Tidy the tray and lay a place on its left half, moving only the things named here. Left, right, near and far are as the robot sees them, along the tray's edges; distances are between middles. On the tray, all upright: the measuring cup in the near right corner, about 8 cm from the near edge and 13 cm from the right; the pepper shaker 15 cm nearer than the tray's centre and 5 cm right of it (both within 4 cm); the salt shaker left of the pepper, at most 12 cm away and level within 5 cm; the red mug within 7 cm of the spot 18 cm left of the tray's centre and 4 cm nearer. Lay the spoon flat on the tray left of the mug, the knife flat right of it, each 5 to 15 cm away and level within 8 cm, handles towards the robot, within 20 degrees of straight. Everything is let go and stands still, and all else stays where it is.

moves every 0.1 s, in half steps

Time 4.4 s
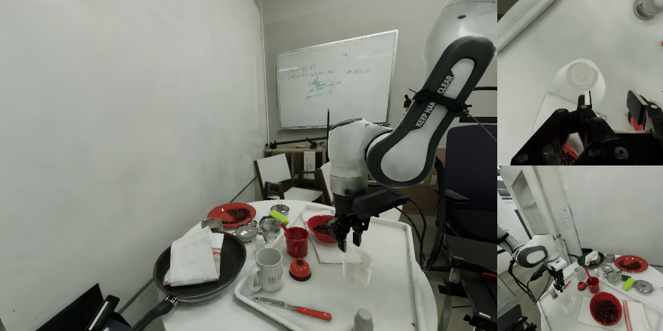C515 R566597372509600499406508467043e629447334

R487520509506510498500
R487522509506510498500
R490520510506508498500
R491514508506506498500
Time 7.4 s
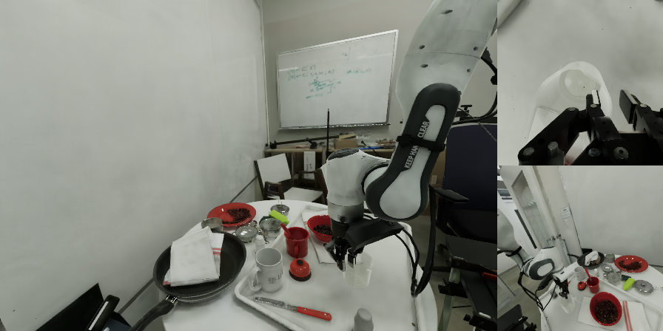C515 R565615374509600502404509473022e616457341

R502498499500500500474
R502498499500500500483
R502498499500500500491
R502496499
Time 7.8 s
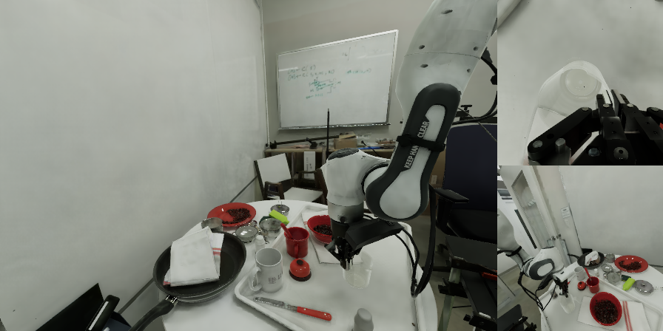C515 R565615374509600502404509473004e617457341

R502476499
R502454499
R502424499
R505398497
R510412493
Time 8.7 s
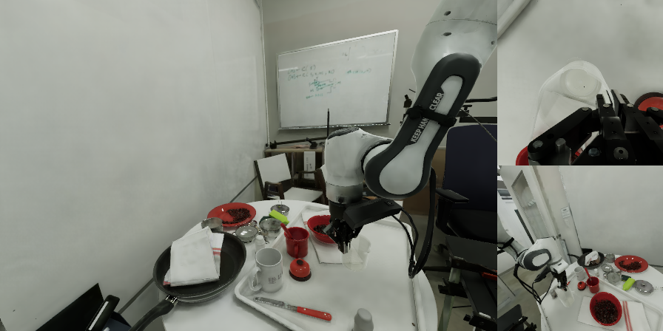C515 R564602375509600503404509474004e624450336

R513494484496498498496
R508492487
R504490492
R502492496
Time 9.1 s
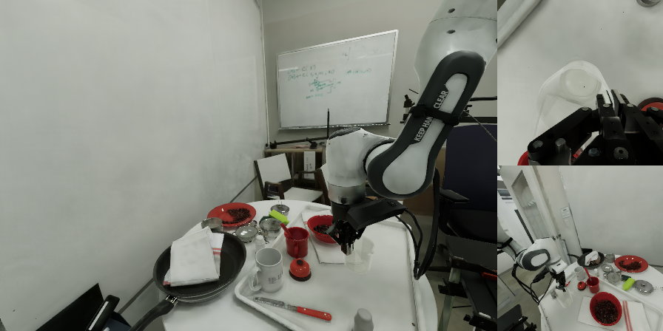C515 R565602374510600502404510473004e625450336

R502494499
hold
hold
hold
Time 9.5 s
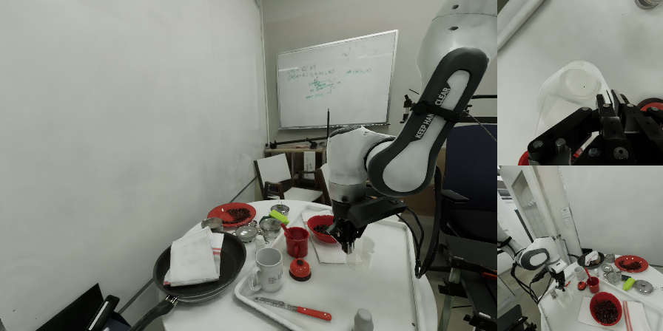C515 R565601373509600502404509472004e626449335

R500504503
hold
hold
hold
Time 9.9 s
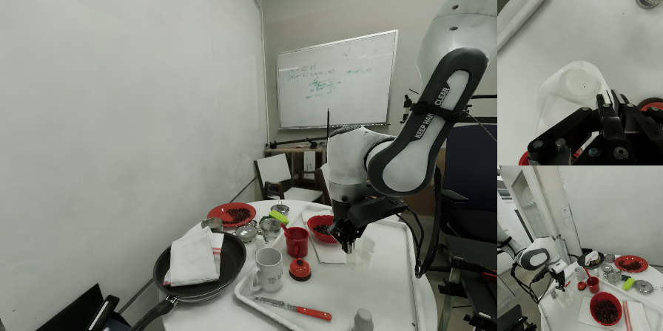C515 R565601374509600502404509473004e626449336

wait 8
R516496516
R534488532
R556488549
R572488557
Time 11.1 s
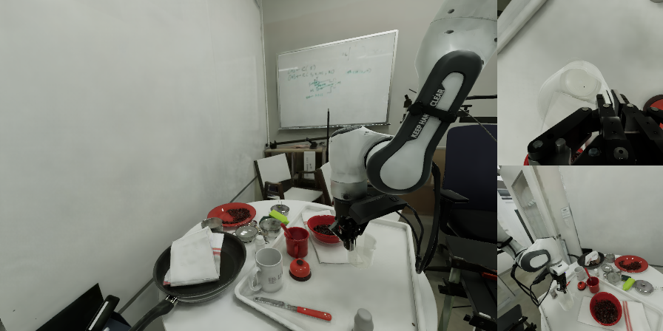C515 R570602378510599501404510473004e627449337

R581488561
R560486541
R559488539
R560490541
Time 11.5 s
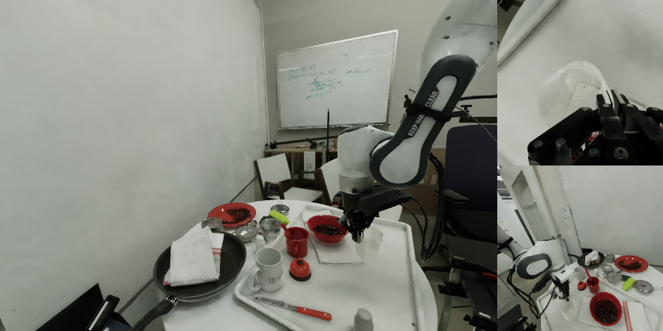C515 R579602386511599501404510473004e630449340

R569492550
R557492540
R559492542
R562494544
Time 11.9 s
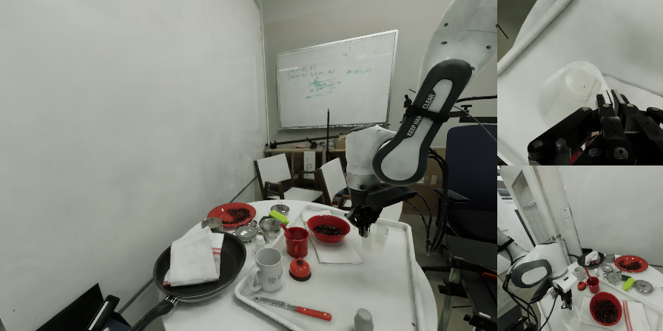C515 R589603394511599500404510473004e632448342

R570496551
R556496542
R557498543
R558502545
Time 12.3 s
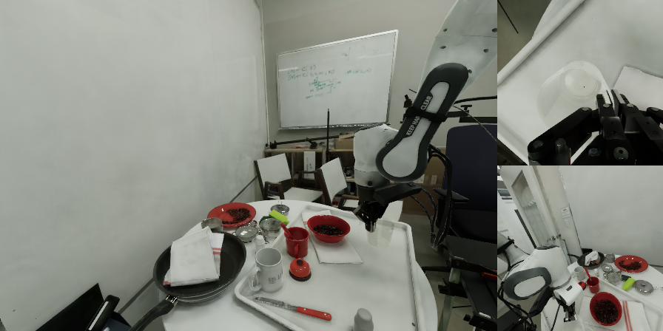C515 R598603401510599501404510473004e635449345

R565508552
R553508541
R555516544
R554520546
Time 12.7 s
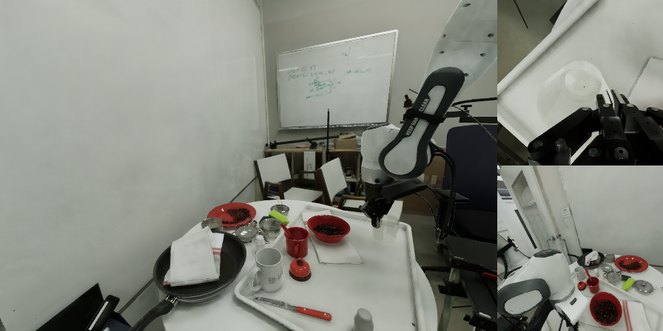C515 R607605407510600501404510473004e637449348

R554522550
R548520547
R537524543
R525526536
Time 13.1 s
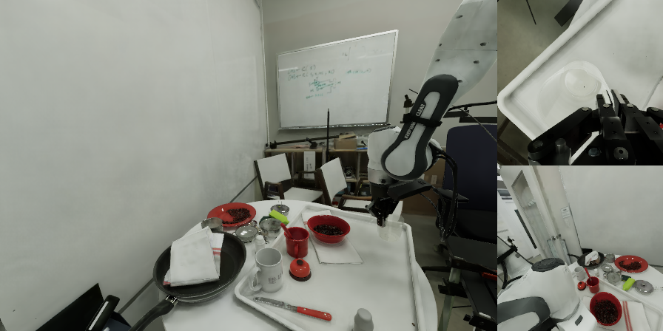C515 R615608412509600501404509473004e638451352

R517528532
R514526527
R510522525
R505520521
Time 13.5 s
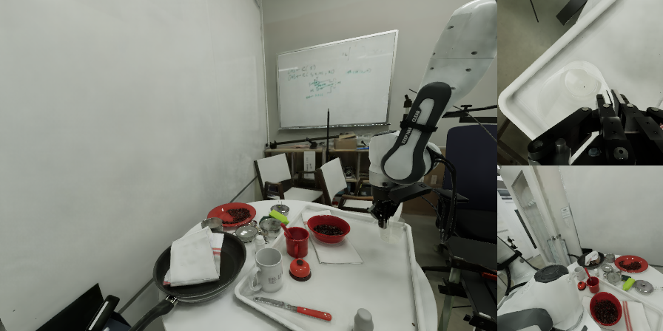C515 R617611415510600500404509473004e637453355

R500518517
R498518514
R496516512
R496514512
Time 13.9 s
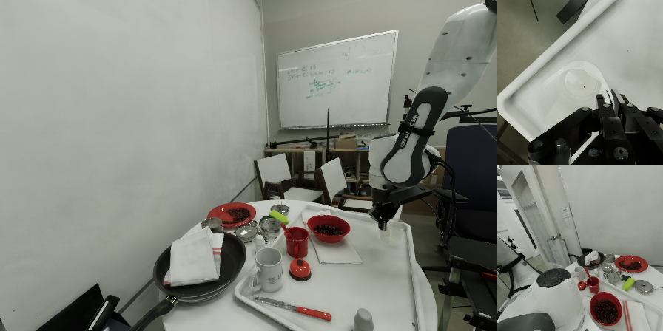C515 R618614415510600500404510473004e636455357

R496512512
R495508511503498500526
R495506511503498500526
R495502511503500500524
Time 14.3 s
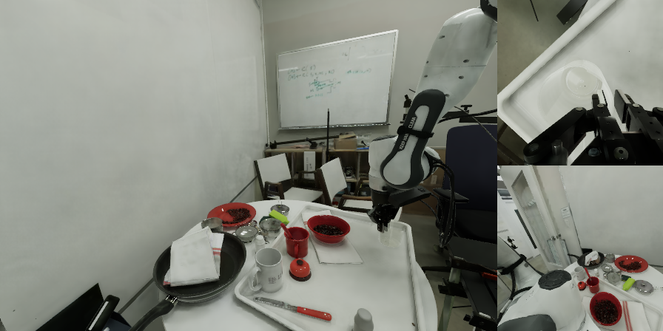C515 R618615415510600500404510472018e636456358

R495502511503500500516
R495500511503500500508
R495500511
R496500508
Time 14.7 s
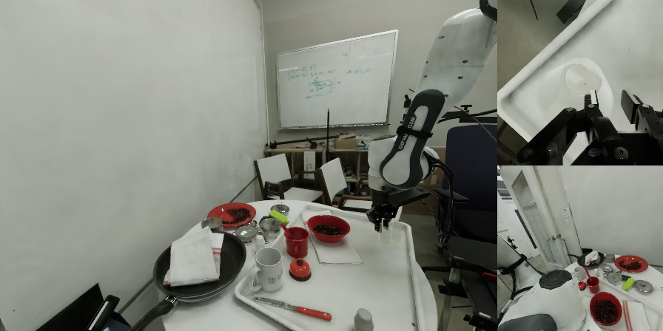C515 R618615416510600501404510472030e636456358

R497502507
hold
hold
hold
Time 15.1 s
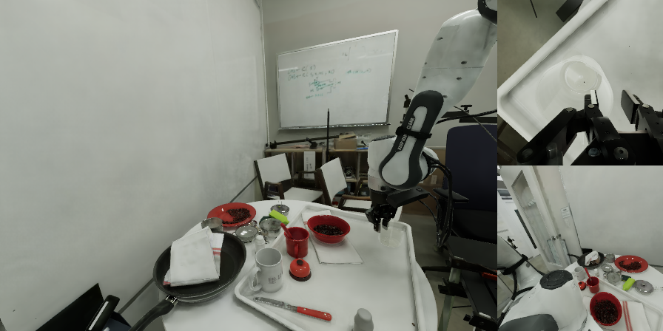C515 R617615417510600501404510472030e635456359

hold
hold
R499476498
R496452498
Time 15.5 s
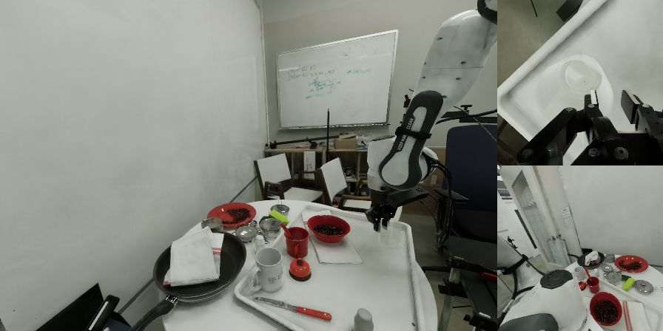C515 R617615417510600502404510472030e635456358

R488424486500490503500
R481402472497482502500
R470412443497478502509
R462430417497476502509
